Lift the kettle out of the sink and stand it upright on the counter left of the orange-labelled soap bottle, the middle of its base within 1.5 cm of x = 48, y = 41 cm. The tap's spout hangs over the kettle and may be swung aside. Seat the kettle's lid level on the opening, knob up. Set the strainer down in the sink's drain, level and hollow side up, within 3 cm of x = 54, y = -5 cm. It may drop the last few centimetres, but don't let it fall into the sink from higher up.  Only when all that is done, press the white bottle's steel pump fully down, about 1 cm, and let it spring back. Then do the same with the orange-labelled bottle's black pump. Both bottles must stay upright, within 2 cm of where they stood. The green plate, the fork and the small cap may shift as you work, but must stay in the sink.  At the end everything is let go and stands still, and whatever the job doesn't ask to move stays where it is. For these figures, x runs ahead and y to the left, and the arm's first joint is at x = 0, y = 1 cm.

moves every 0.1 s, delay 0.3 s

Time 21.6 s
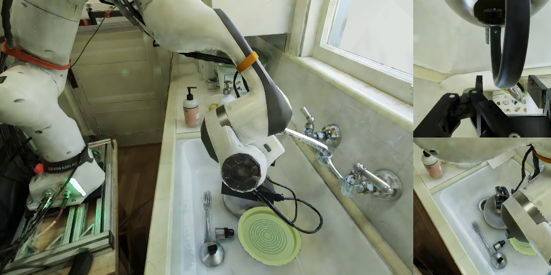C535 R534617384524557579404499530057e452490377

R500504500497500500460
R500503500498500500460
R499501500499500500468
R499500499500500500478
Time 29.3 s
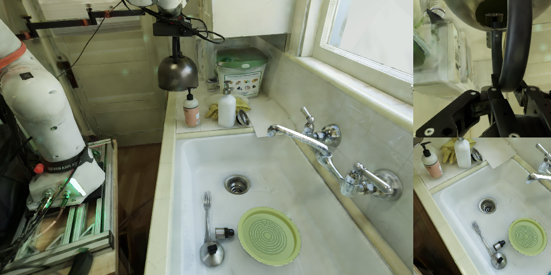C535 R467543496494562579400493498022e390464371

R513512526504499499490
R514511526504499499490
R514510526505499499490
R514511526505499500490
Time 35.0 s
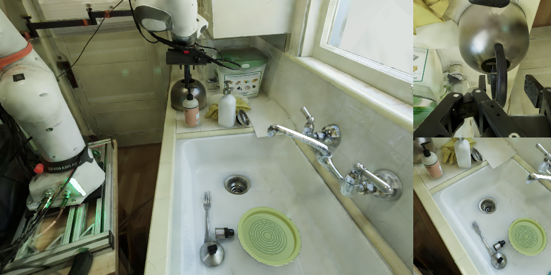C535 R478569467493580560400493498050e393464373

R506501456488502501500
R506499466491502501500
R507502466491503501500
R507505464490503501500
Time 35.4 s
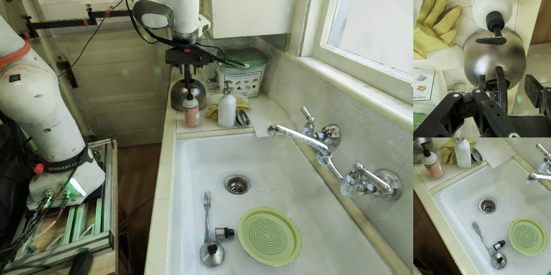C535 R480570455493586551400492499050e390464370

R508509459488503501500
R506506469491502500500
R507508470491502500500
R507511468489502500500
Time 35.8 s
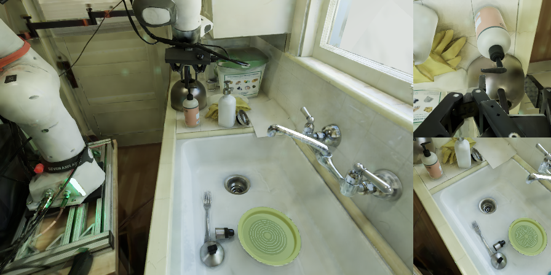C535 R481572443493591540400492501050e388464370

R509515463487503500500
R508511474491503500500
R508515475490503501500
R509520474488502501500
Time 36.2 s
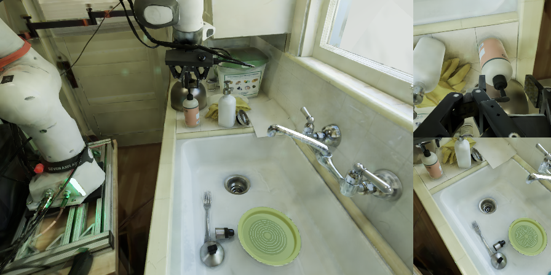C535 R483576432493596529400492502050e388464370

R511526470486502501500
R511522478489502501500
R512524478489502500500
R513526477488502500500
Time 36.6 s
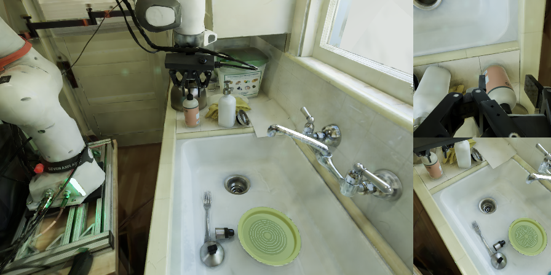C535 R484581421493598516400492504050e389464371

R515529473486502499500
R514525481489502499500
R515527480489502499500
R516528478489502498500
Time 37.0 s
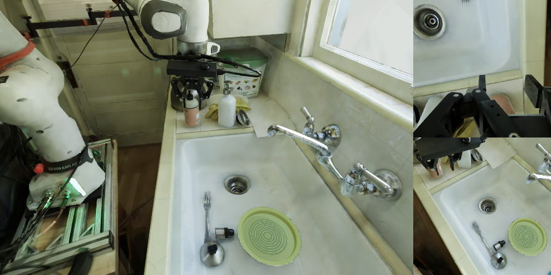C535 R485588411492600502401492506050e393464373

R518531474487502498500
R516526482490502498500
R516528482490502498495
R517529480489502498495
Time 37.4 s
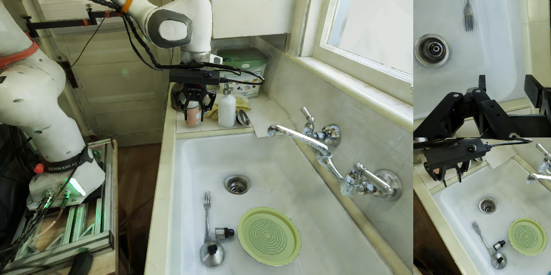C535 R487595401491599488401492507050e399465375

R519532475487502498500
R518527483491502499500
R519529483491502499500
R520530481489502499500
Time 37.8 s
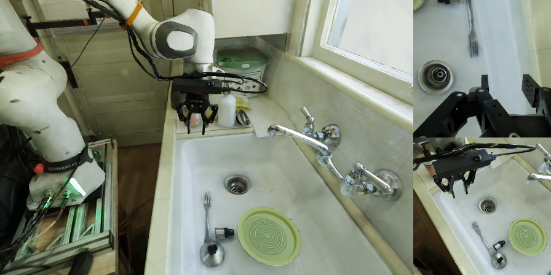C535 R488602392492596474401494509045e406466376

R521533476487502498500
R519529483490502499500
R519530481490502499500
R520531477489502499500
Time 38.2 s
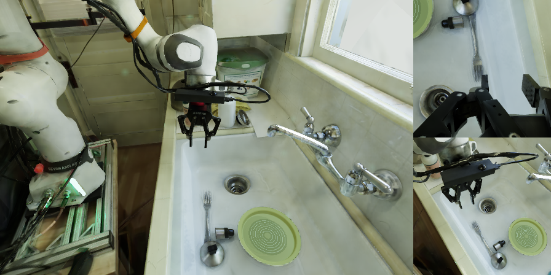C535 R490609383492592462401495510045e414467378

R520533472486502499500
R517529479489502500500
R517531478488503500500
R517532477487502500500
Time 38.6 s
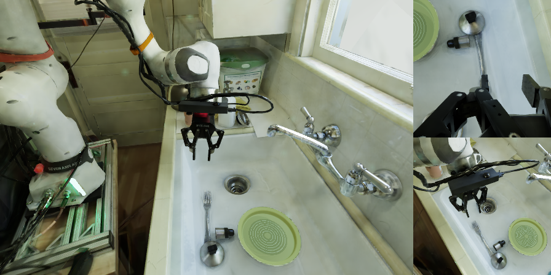C535 R492617374492587450401497511045e424471379

R518535472485502499500
R516530480488502499500
R516533479488502500500
R517533477487501500500
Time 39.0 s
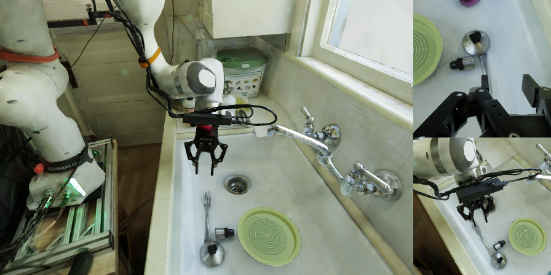C535 R494623364491579440401498512045e433476380

R518536472485501499500
R516532479488501499500
R514536480490501499500
R513538479491501499500
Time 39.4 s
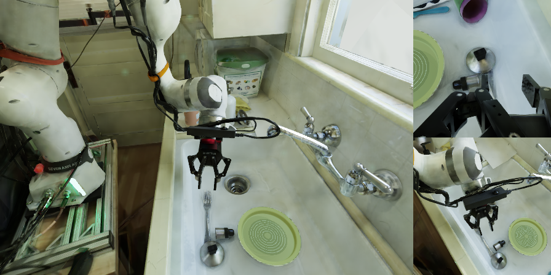C535 R496631356489571431401499514045e443483382

R512540476491501499500
R510535481493501499500
R509534484495500499500
R509531489497500499500
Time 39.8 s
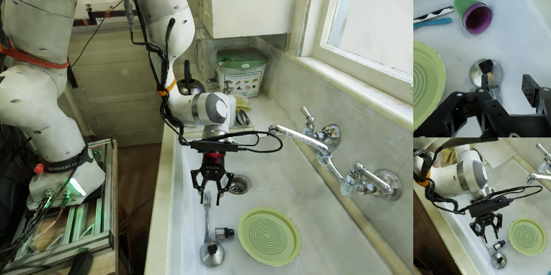C535 R498639348488565425401499515045e451491384

R509529491
R509527493
R509526495
R508524496
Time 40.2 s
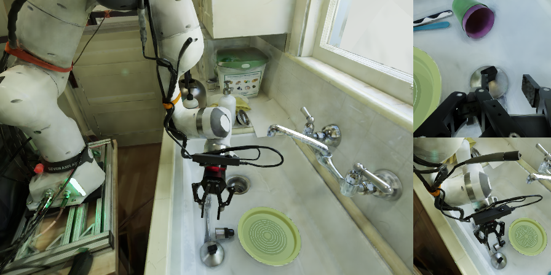C535 R498646342487561422401499515045e457497385

R508522497
R507520498
R507520498
R507520498
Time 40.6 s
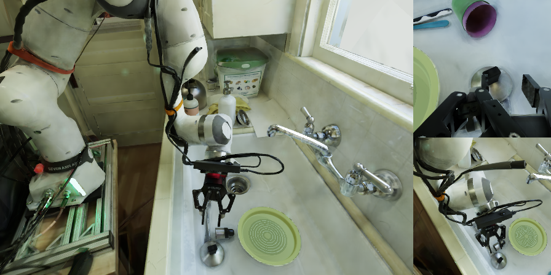C535 R498650340487561422401499515045e459501385

R507518498
R507516500
R507514501
R507512502
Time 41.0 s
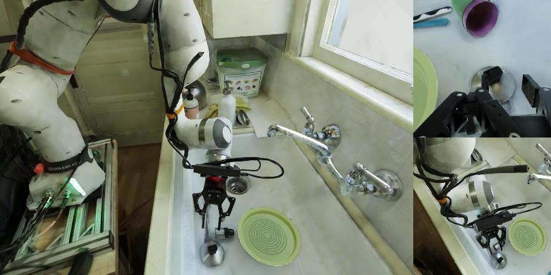C535 R498652339487560421401499515045e460503385

R507512502
R505510502
R504507501
R502503501
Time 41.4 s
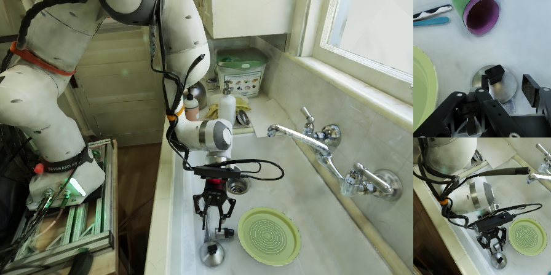C535 R499654339488561422401499515045e461504385

hold
R501498501
R500498501
R499498501
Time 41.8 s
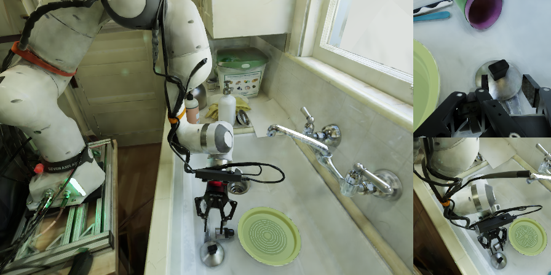C535 R499656338488562422401500516045e462506386

R499498500
R498499500
R498499500
R498499500
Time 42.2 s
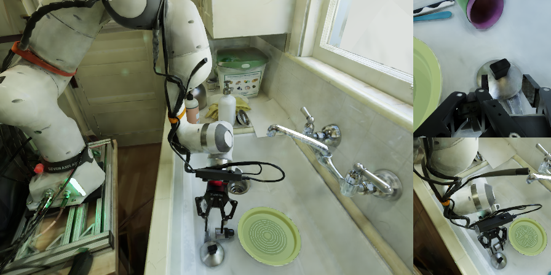C535 R500656339489562422401501515045e462506386

R498499500
R498499500
R498499500
R498499500
R498499500
R498499500
R498499500
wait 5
R499505492
R498511486
R497515481
R498519481
R498520483
R500520486
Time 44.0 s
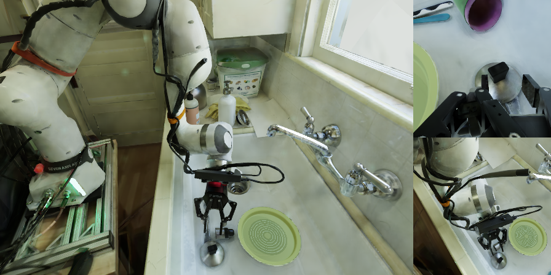C535 R499656336488561422401501516045e462506386

R502518488
R503517490
R505514492
R506514492
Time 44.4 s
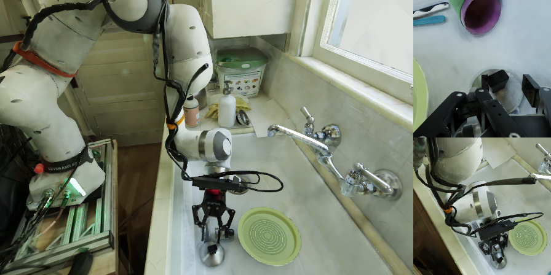C535 R497659332487561422401500516045e464508385

R507515491
R507515491
R506515493
R505514494
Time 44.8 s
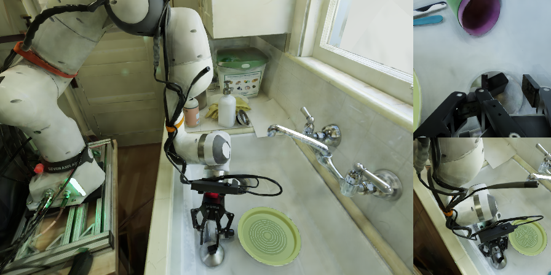C535 R496660330487561422401500516045e464509384

R505513496
R505513496
R505513497
R505513497
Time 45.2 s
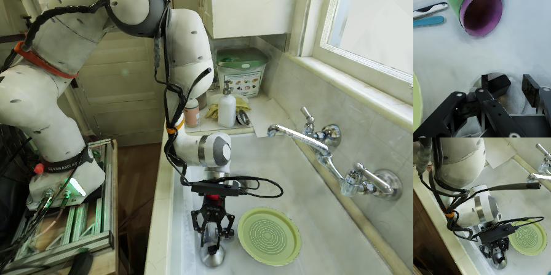C535 R497661329488561422401500516045e465510384

R504511497
R504507498
R504503499
R503500501
R501498502
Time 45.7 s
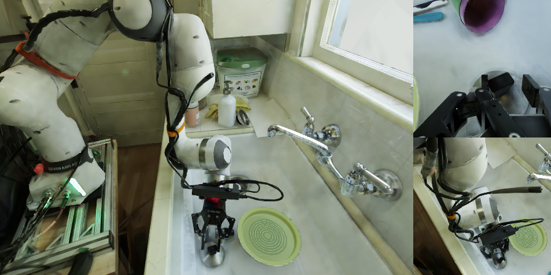C535 R497664328488562422401500515045e466512383

R500498502
R499498502
R499498502
R498498501
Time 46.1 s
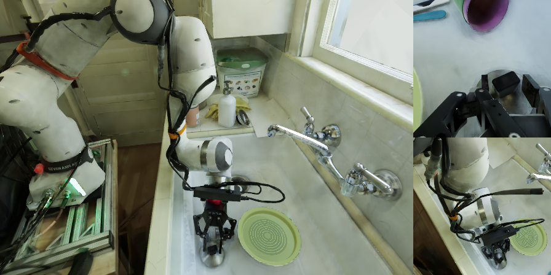C535 R498665328488562422401501515045e466513383

R498498501
R498497500
R498497500
R498497500
R498497500
R498497500
R498497500
R499497500
R499498500
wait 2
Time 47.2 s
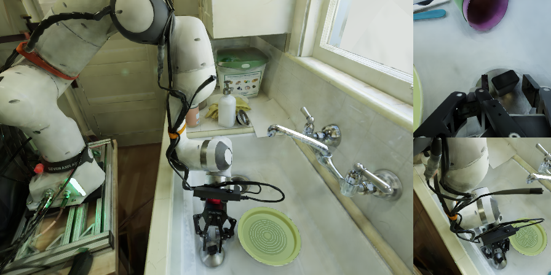C535 R498664328488562422401500515045e466513383

hold
hold
hold
R500500500499500501460
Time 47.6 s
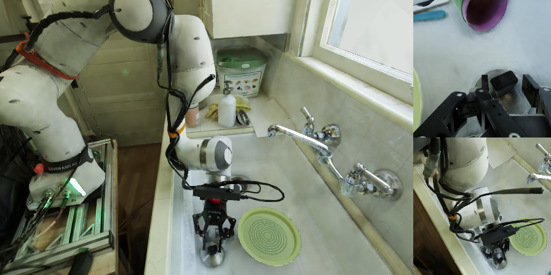C535 R498664329488562422401500515045e466512383

R500500500499500501460
R500500500500500501460
R498502500500501501469
R498502499500501501469
R499502499500501501469
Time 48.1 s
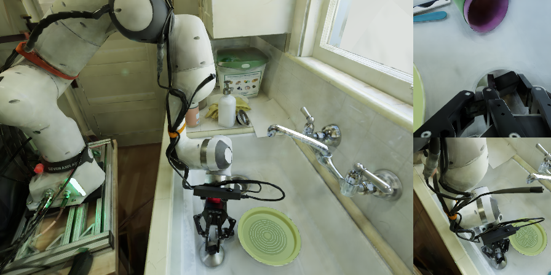C535 R498664329489562422401501515031e466512383

R499502499
R499502500
R499502500
R499502500
R500491504
R501480508
R504463519
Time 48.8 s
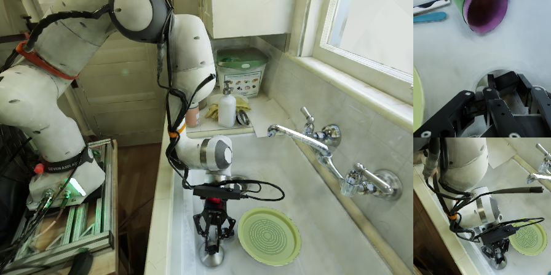C535 R498664328488561422401501515031e466512383

R507447528
R505434539501496500490
R501427547501492500490
R492427554501487500490
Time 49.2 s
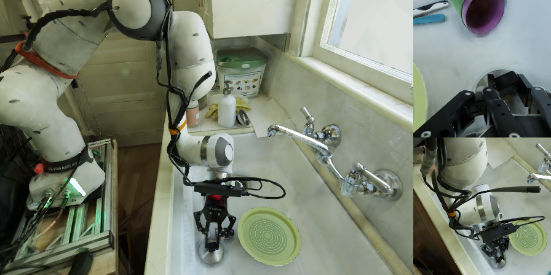C535 R499659332486561422401499517031e463508384

R483429558501484500490
R478432559501482500490
R476433558501481499490
R477433556501481499490
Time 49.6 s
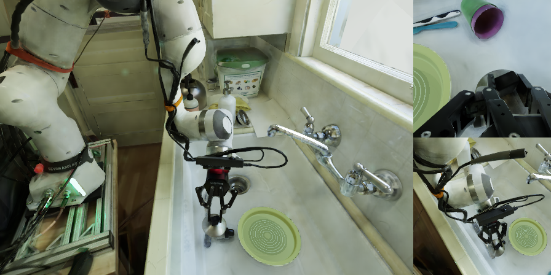C535 R500641346493562422400499508031e453494386

R478433555502480499490
R478433555502480499490
R478434555502480499490
R478434555502481499490
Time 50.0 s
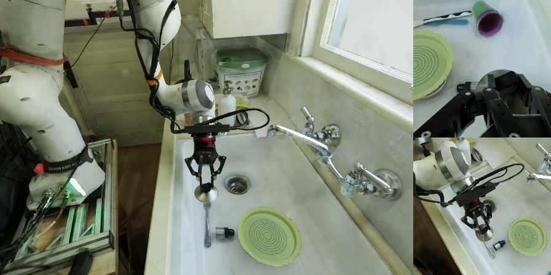C535 R494625364507562422400499491031e437481389

R478435556502481500490
R479436556502480500490
R480437556502480499490
R480438556502480499490
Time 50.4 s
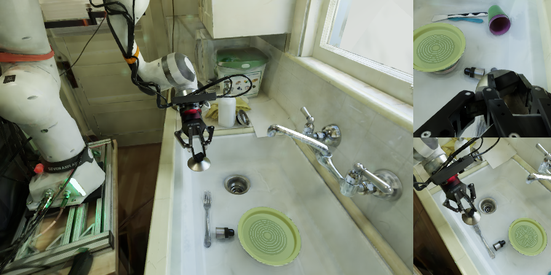C535 R489608381520563425404498473031e419471387

R480438556503480499490
R480440556503480499490
R479442557503480499490
R480452552502481499490
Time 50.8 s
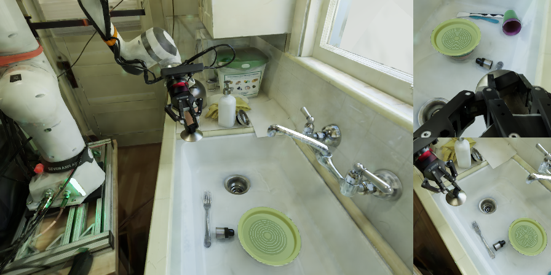C535 R484591399534564431411498455031e403466382

R481461549502482499490
R483468546502483500490
R489478533502488500490
R489482535502488500490
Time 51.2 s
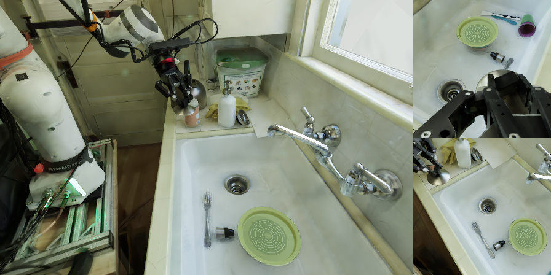C535 R478577414546564439420499439031e391464376

R488484539502487500490
R484485547502485500490
R487487539502488500490
R486490541502487500490
